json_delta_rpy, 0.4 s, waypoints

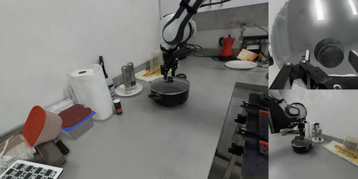R 586 -98 152, -2 0 -100, 19 98 -1, 72. Camera 255 597 481, 60 -66 -45, -77 -62 -13

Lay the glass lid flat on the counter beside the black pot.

{"arm": {"position": {"x": 3.5, "y": 0.2, "z": -4.4}, "rotation": {"roll": 0.7, "pitch": -1.4, "yaw": -0.1}, "grip": 0.82}}
